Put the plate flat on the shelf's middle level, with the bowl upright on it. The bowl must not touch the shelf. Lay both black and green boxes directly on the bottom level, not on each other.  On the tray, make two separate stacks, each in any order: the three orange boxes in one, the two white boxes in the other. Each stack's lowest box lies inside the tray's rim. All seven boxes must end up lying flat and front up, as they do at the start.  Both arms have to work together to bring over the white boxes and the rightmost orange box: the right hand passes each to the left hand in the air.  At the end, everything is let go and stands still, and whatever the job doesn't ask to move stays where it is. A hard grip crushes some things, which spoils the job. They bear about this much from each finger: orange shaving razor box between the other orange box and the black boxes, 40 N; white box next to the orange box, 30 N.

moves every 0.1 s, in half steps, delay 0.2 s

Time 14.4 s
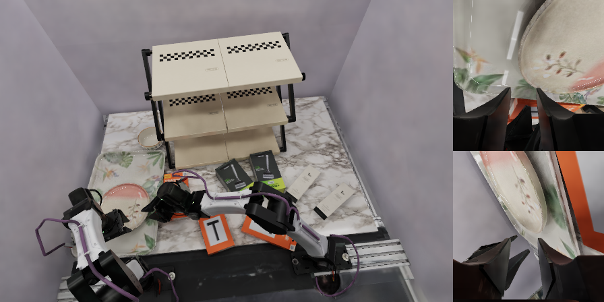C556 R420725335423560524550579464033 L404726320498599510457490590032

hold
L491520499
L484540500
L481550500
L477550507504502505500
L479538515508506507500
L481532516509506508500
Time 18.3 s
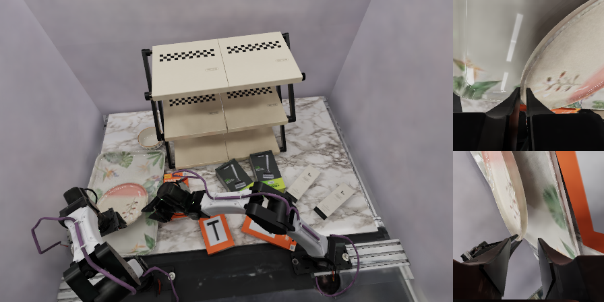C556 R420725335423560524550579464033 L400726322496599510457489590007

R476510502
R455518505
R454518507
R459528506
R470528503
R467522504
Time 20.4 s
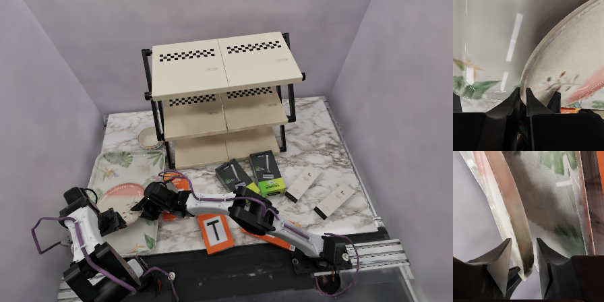C556 R407733339423559524550579465025 L400726322496599510457489590007

R499498497504504512484
R501500494502502508485
R504500493501502503486
R505502491 L504500498
R505502491 L505502496
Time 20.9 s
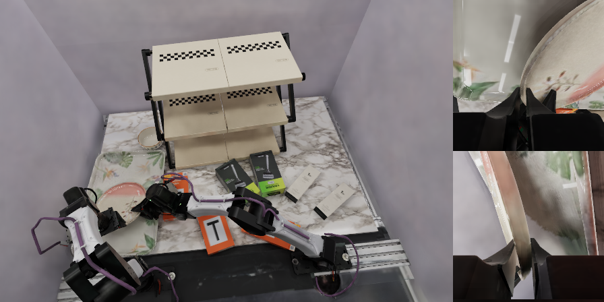C556 R406733339420554527545583467014 L399726322495599511456488589007

R505502491 L505502496
R505502491 L505502496
R505502491 L505502496
R505502491495500497490 L505502496
R505502491495500497490 L505500496
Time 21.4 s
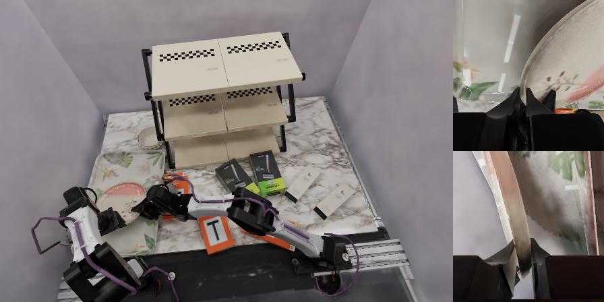C556 R406732340419552528543585468014 L399726322495599511456488589007

R505502491495500497490 L505502496
R504504493495500497490 L502502497
R504504493 L502502497
R503504495
R503504495
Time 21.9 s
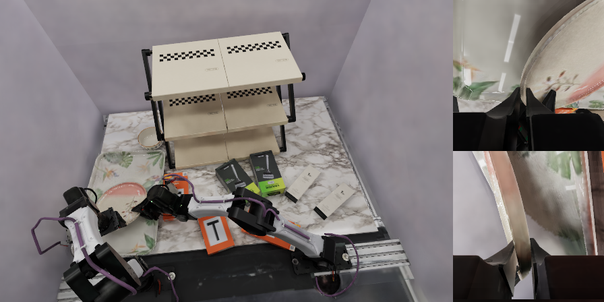C556 R406732340419552529543584468013 L399726322495599511456488589007

R503504495
R501504494
R501504494
R500504496
R500502496
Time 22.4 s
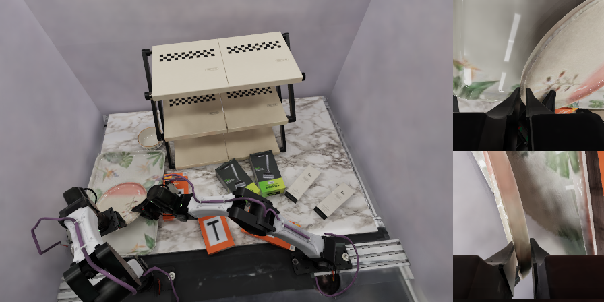C556 R406732339420552529543584467014 L399726322496599511456488589007

R500502496
R500502496
hold
R500502496
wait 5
L501502498500500500514
L501502498500500500512
L500500500500500500521
R499506502 L494496510505496503510
R500506504 L489466514507494504507
R500504504 L487436518509494505500
R500504504 L486422520510494506500
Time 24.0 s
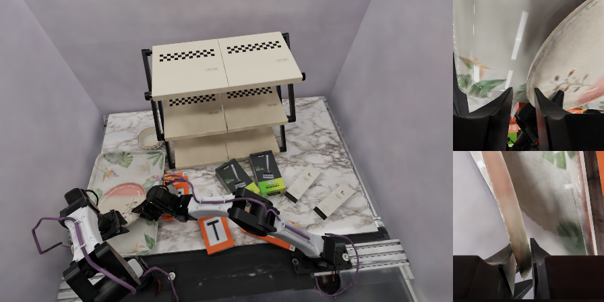C556 R406732338420553528544583465014 L402727320499600507459493591027

R500504504 L480404530521494512500
R500504504 L477400535527494517500
R500504504 L476392539535494519500
R500504504 L477412538530494516500
R507482500512498507490 L476414551534502521500
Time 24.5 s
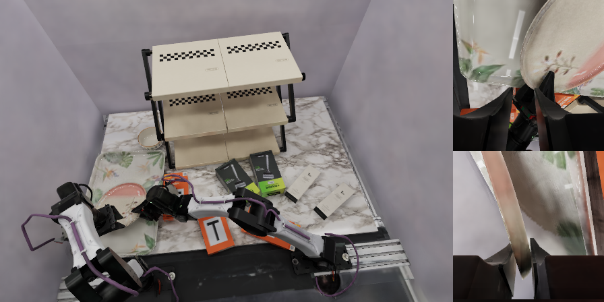C556 R406732338420553528544583465014 L401715322497599511459488591027

R513460494522498513490 L475414564538510525500
R527432490532502521490 L475422581541522529500
R533404492536508529490 L475432592540532534500
R523398500535510528490 L474448582535526531500
R531386514534520530490 L471456583534526530505
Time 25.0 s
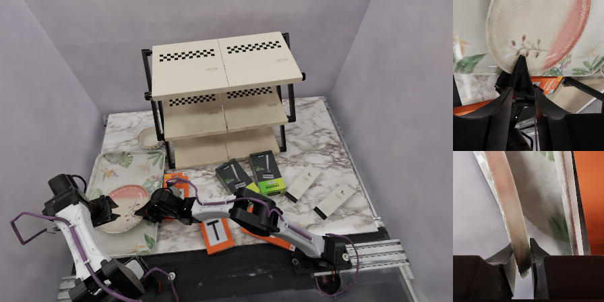C556 R410732335418550528543586472013 L400704328492597525467474591027

R541374529533528531490 L467456585532526529505
R553364536531532533490 L468456588534526530500
R531364545528530535490 L471454576531520526500
R502364555525528536490 L471454560529510522500
R481366559523524539490 L471456548525502517500
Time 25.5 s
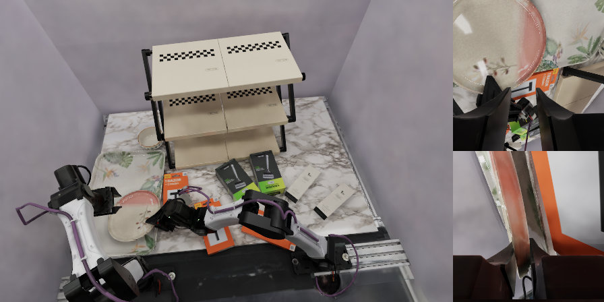C556 R423732329420549533545587479012 L400703336489593534487465593031

R478366559523524539490 L472458542524500514500
R478366559523524539490 L473458540522498513500
R478366559523524539490 L473458540522498513500
R477368558521522538490 L476462537521498512500
R505362554520528540490 L481470542520508514500
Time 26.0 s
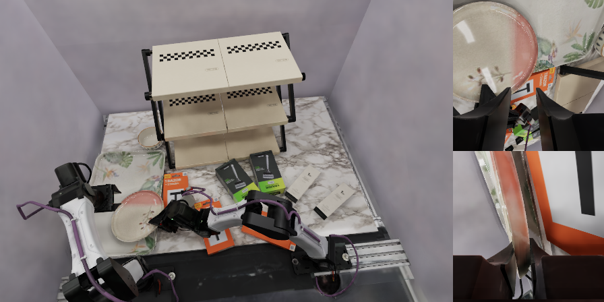C556 R425732329421549536545587480012 L399702339487592538492461592031

R533360546518532539490 L488482547516516516500
R555358536516536540490 L495488551515524518500
R534366532512530542490 L497492540511522513500
R529366534511530544490 L495494539510522515500
R529370529510530546490 L497494540510524515500
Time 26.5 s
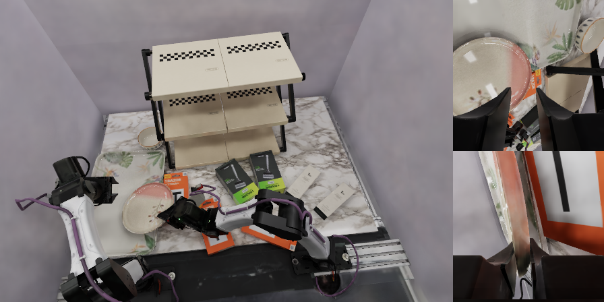C556 R435726333427549549546587481012 L397698346482586548501451587031

R547376526508532540490 L499494548512530519500
R530386523508526540490 L500494539510524515500
R528376524508526540490 L500496539511524516505
R531374526507524539490 L500496539511526516505
R546378528506526536490 L501498545513530517500
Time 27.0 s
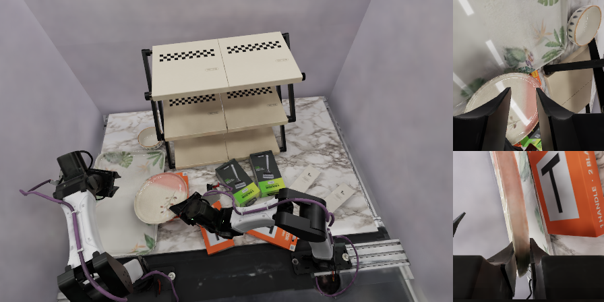C556 R446717337433544560540589479012 L397698353483582554517448584032

R532394524505522534490 L502500536511524513500
R533394531506524532490 L503502534510526515500
R535398535506524529490 L505504534511528516500
R550400537503526525490 L508508537512530519500
R539412533503524525490 L507512530508524514500
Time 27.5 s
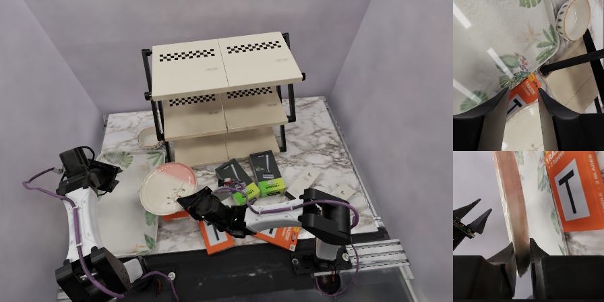C556 R455705338436539566534592478012 L397697358484578561532446578036

R540406538505524526490 L509518528508526514500
R544408543505526526490 L510522527508528514500
R556410546504528524490 L510526530509530517500
R543422540504526524490 L512524523506524513500
R545420541504526524490 L512524523506526513500
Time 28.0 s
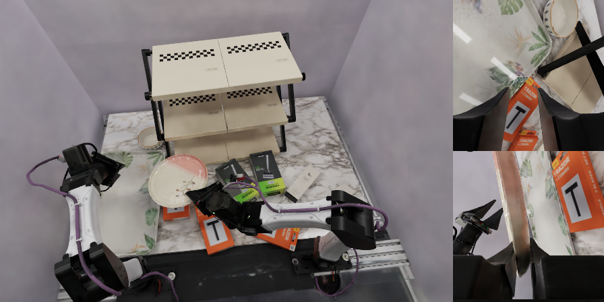C556 R464695340440538571531592477012 L398696364487572568548445568036

R548422541504524524490 L513522524508528514500
R558422540504524521490 L514526527509532517500
R546430537505522519490 L514526520506526513500
R548426536505522522490 L514526523508526514500
R551430535506522520490 L514524523510528515500
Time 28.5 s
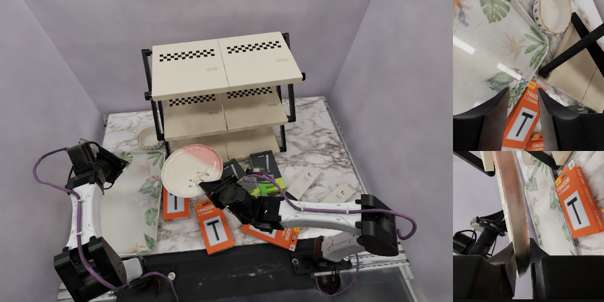C556 R478685344447537576528592474012 L400698369492567573564447556036

R562430537505522519490 L517526526511532516500
R547438535505520519490 L515524521509526512500
R550436537505520519490 L515524521508528514500
R549440539505518519490 L517522522510528515500
R560440541504518516490 L518526525510532518500
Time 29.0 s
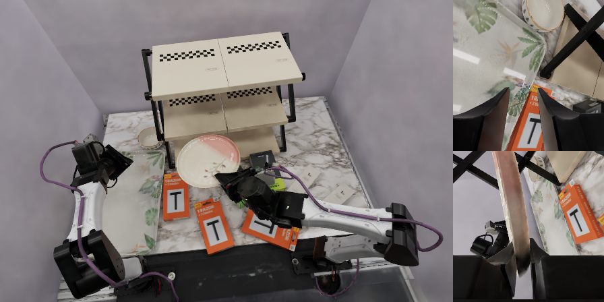C556 R490676347452536580525593473012 L402701373498563577576450543036

R539444535505516519490 L516526519509526512500
R527446552506512518490 L515526521508528514500
R512452570506510518490 L516524524510532515500
R507456581504508516490 L519524526511534516500
R487456595507506516490 L521526527513536517500
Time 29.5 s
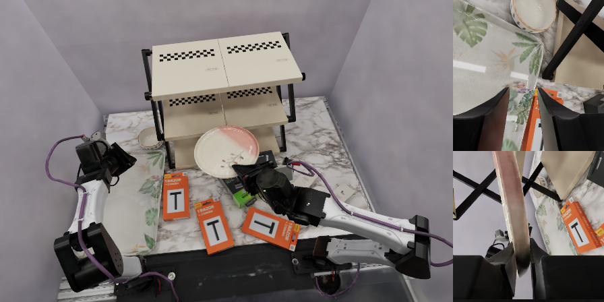C556 R503671351459535584522593471012 L403703377503560580584455530036

R457456598510500518490 L520524529514536520500
R431454599511496521490 L520524529514536520500
R417450602515494525490 L520526529514538520500
R417440606518494527490 L520524529514538520500
R420446606518496525490 L520520529515538518500
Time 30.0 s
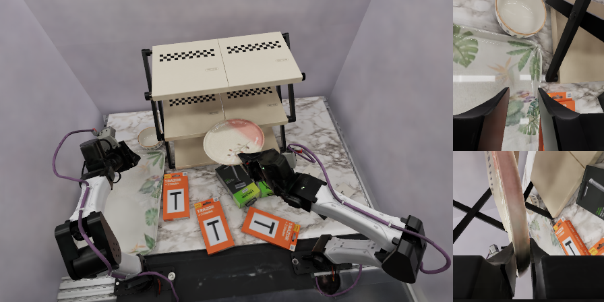C556 R507676366467543584524590464012 L406706383513555582593464509036

R422450610519496523490 L520516533516538519500
R424456611517496522490 L519512535518540520500
R428460608517496522490 L517506538518538520500
R428466611516498519490 L516500540520540521500
R430472612516498519490 L516500540520540521500
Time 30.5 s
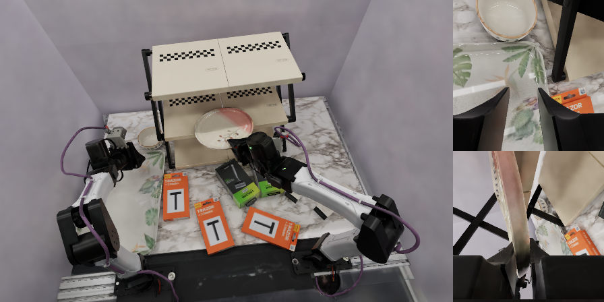C556 R499677381465542584522591464012 L408712387524554581596474489036

R431476610516498516490 L517504538518540520500
R435486603516496516490 L518510539520544521500
R443496594514496515490 L521514543521548524500
R454506573512496514490 L520516547521552527500
R464512553510498511490 L522518548521554527500
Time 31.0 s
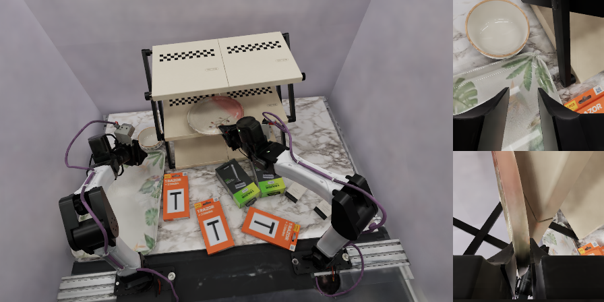C556 R491677395464540584520591465012 L409714393533551579594486470036

R470510538508498510490 L521512531516542519500
R474514531506498509490 L521516520511538516500
R474518531506498509490 L522518511509534512500
R475524529506498509490 L521518515507534511500
R475526529505498508490 L520520510505530510500
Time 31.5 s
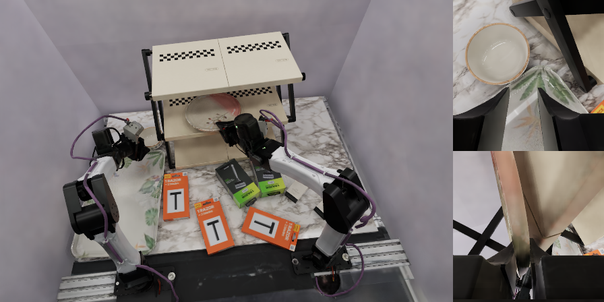C556 R489679400463538585518593466012 L410717402545548575584505447036

R476526528505498508490 L520520505503526507500
R478524529506498506490 L520518502501524505500
R479524527506498506490 L520516505501524505500
R477524526506498506490 L520518505501524505500
R479524527506498506490 L521518501501522503500
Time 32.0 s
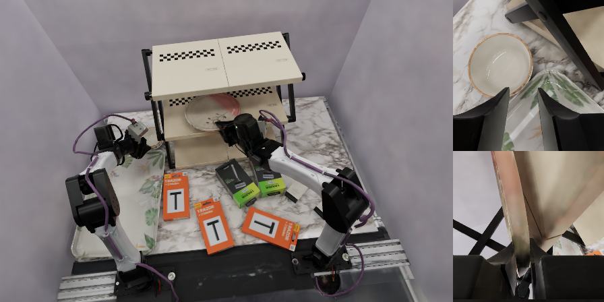C556 R488679400462537585517593467012 L411719406551548571575516436036

R481522524504498505490 L520518494498516499500
R485518517 L518514490495512497500
R492514509 L516510489494508494500
R495514504 L516508489494508494500
R499514502 L516510489495506492500
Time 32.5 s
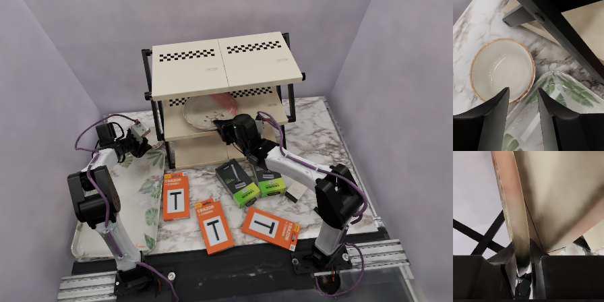C556 R486680403461534586514594470012 L411720409554549568568522430036

R499514502 L516512489494506491500
R499514502 L513510489494506494500
R500514500 L510510492494504494500
R500512500 L506504494
R500512500
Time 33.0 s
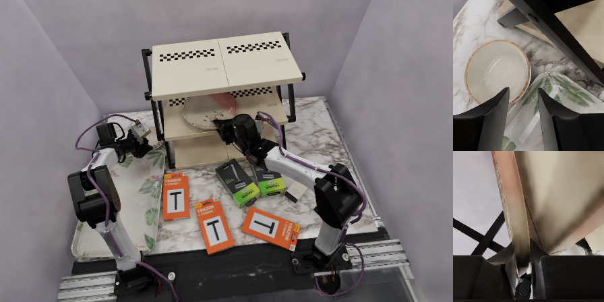C556 R486680404460533586514594470011 L412721408557549566567520428036

R500512500 L499496502
R500512500 L498494503
R500512500 L498496503
R500512500 L497498501
R500512500
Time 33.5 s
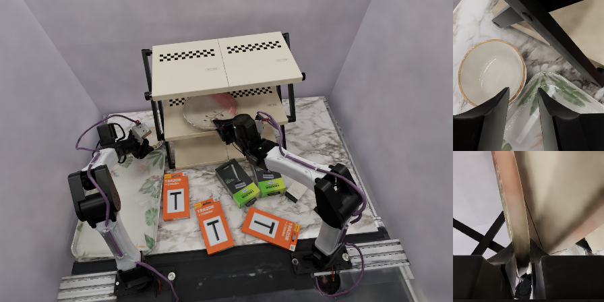C556 R486680404460533586514594470011 L413722407558549565566517427036

R500512500
R499510502487500494508 L511516516
R499506502477500488500 L523534532
R499502502462500482514 L531550545
R501500498452500478510 L532560552
R512498484449502476517 L519550549502494504500
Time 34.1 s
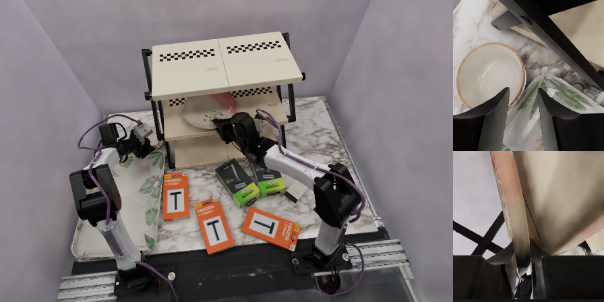C556 R485680404461535585515594469012 L414723408559549564566517427036

R520504470447502475508 L508536549506490506500
R534500448454504479514 L496520533504490505500
R543500428459502482508 L491512523502490504500
R553486408469502486509 L486506515501490503500
R560474393473502486505 L486504512501492503500
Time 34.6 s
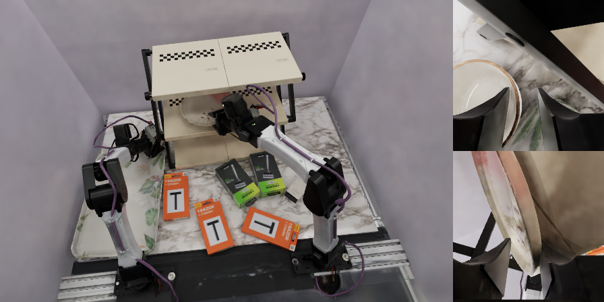C556 R483678407465557574524582448035 L422732415561548563564517425036

R557474401478500487500 L486504512501492503500
R558464397486502489500 L487504511500492504487
R553460392492500493500 L489504510500492504487
R550466390494500494500 L491502506501494503490
R555464386498502496500 L496504500499496502475
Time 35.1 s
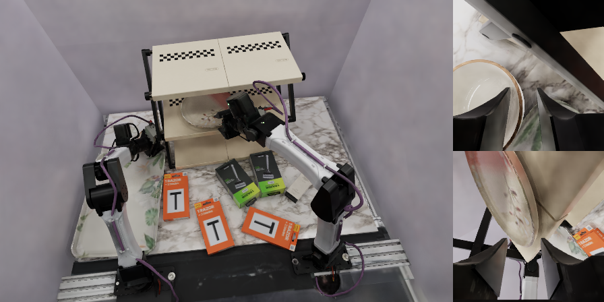C556 R489674397467564570526577442041 L421732416559549564565518426029

R560462389502506497500 L498504499500500500476
R556474408500506496500 L503506495498500499485
R544482435499506495500 L503504495498502499490
R534492462497506493500 L504504493498502499490
R528508473494506491500 L497484498498502499490
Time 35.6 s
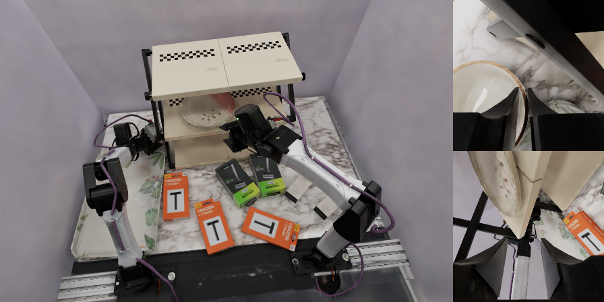C556 R494668382464562570526579444041 L420732418557549566567519428010

R527512474494506491500 L491462504
R525512473494506491500 L484438504
R525510473494506491500 L479420504
R524504475495504492500 L475412506506502501490
R521498477496502495500 L473410502511504502490
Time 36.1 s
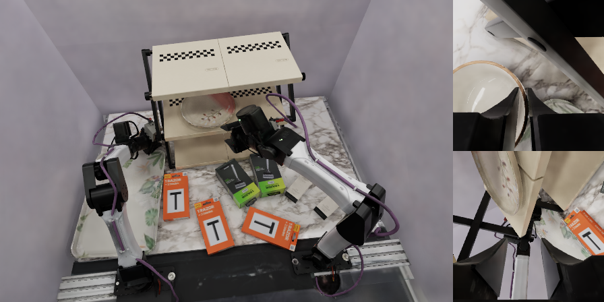C556 R495668381466562571525579444041 L420731417557551564567515427010

R516500484 L478410501512504503490
R508506491 L483406501517506503490
R501512498 L488400504520508502490
R497512501 L489396507521508503490
R496508502 L490390508524508503490
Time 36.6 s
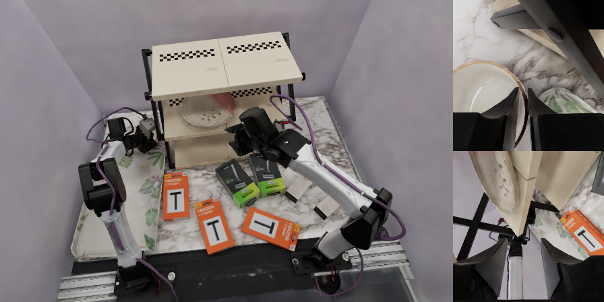C556 R499666377468563571526578442041 L416729415557555561569509428010

R493506503 L489386510526508504490
R493504503 L492386509526508504490
R495504504 L492386509527508505490
R495504504 L496388511528508503490
R495504504 L496392511528508503490
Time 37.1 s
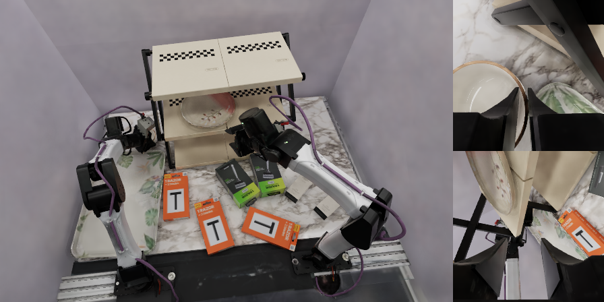C556 R499667377469564570526577442041 L414727415556556560569507428010

R495502504 L497398512528508503490
R496500502 L497402512527508502490
R497496501 L497402512526508504490
R497494501 L497402512526508504490
R497494501 L497406512526508504490
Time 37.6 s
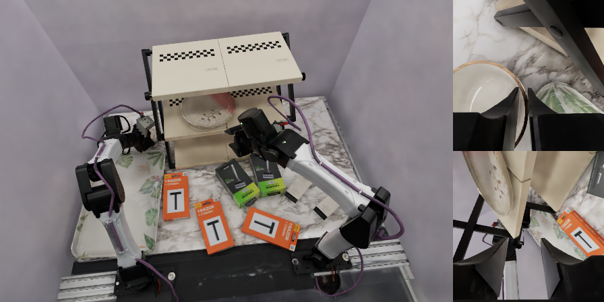C556 R498668377469565570527576441041 L414726414557556561569508428010

R497494501 L498424511521506503490
R498494499 L500456507515504502490
R498494499 L502492504
R500494500 L501518503
R500494500 L499524502
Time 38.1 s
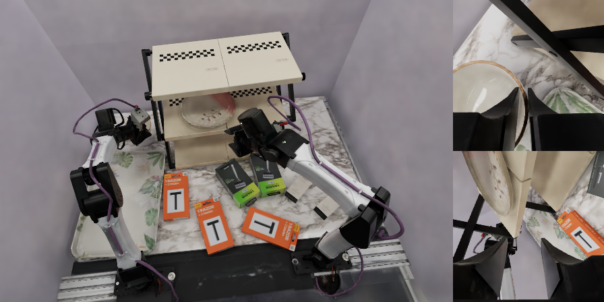C556 R498668377469565570527576441041 L414711416558549565566518427010

R500496500 L499524502
R500496500 L500524500
R500496500 L500524500
L499526497494498499490
L500526496493498500490
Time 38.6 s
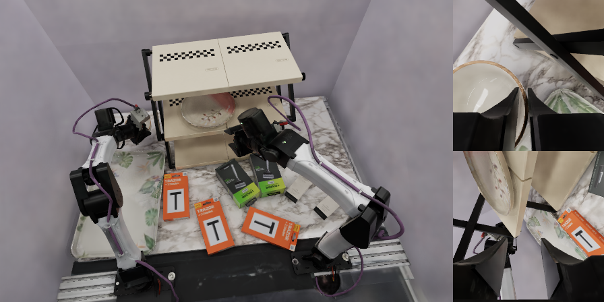C556 R498668377468564570527577441041 L414710417558547566566520427010

L499522497494498499490
L498520499494498499490
L500516500
L500510500
hold
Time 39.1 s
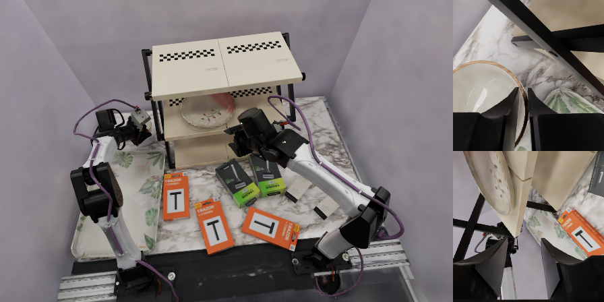C556 R498668377468564570527577441041 L414712416558548565566519427010

hold
hold
hold
hold
hold
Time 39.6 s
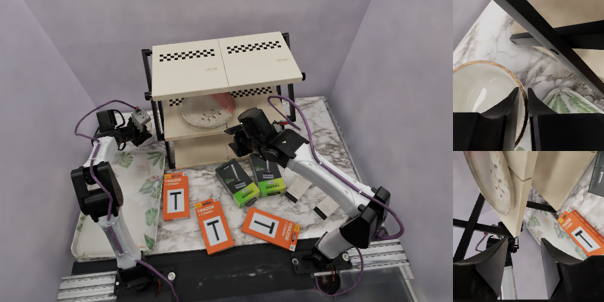C556 R498668377468564570527577442041 L414714416558549565566518427010

L500496500
L500496500
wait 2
R508506495503494490500
R513514489509486482500
R523524486513478471495 L500496500
R530534481516474463495 L500496500
R534540478516472458493 L501480475503502502490
R532540482516474458500 L500464449
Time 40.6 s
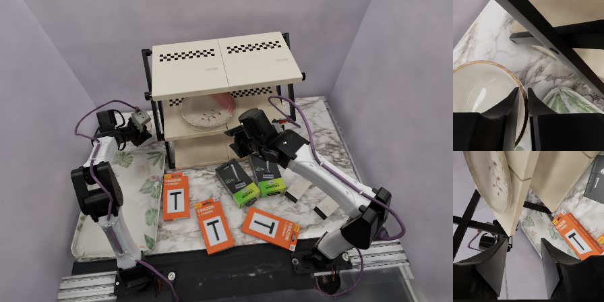C556 R499669376468564570536577447039 L414714416558549565567517427010

R529536487513478463500 L503456437505504503490
R528536489513480466500 L499432425509504505490
R528534489512482468500 L493412426516504508490
R531536488512482468500 L494412417517506506490
R526526492511486474500 L499434432514506504490
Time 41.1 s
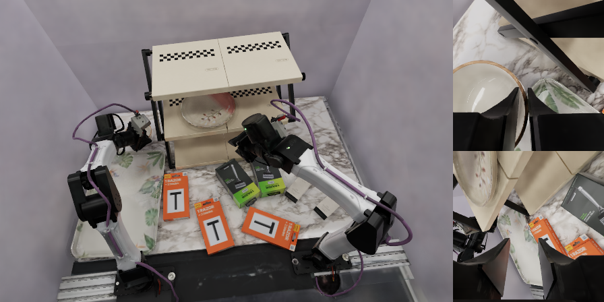C556 R502674373469565570558571460034 L414712408558551564567515427010

R526526492511486474495 L505444430511508502490
R526528492509486473495 L508450425509510501490
R528534489511484469500 L510448410506510501490
R524530491508488475500 L509450424507510500490
R525530489509488473500 L514440427511510502490
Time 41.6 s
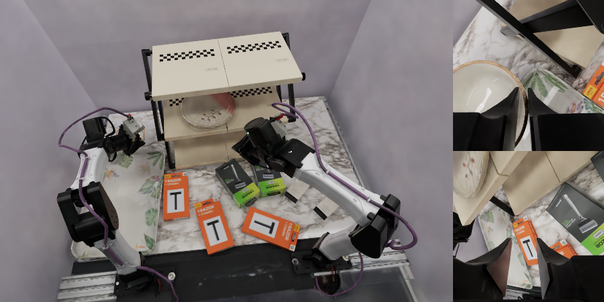C556 R505677371470565570571564472030 L413701396556550566566521428010

R523528488511486474500 L524442426512512500490
R526534488511484469500 L530448415507510500490
R523530488508488475500 L527456428505510499490
R522528490511486474500 L533450434507510500490
R522530490511486474500 L543450437507510500490
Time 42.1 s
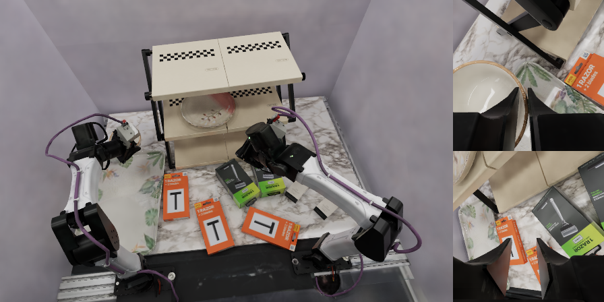C556 R508680369472565571581556481030 L414692385556549567565525428010

R526534488511484469500 L553450432505510499490
R522528490508488475500 L548460443505510499490
R522526490511488474495 L558458453505510499490
R525530489509486473495 L568464461504508498490
R529534487511484469500 L578466463501506498490
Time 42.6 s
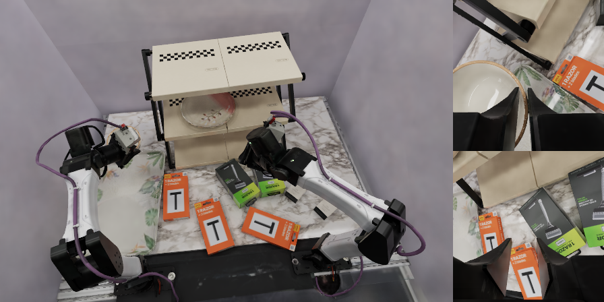C556 R510683367473565571589544494029 L420680374556546569562532428010

R524528491508488475500 L561474469
R524528491511488474500 L557470479500500500490
R522530490509486473500 L557474490500498500490
R526534488511484469500 L568472496499496502490
R522528490508488475500 L557470499
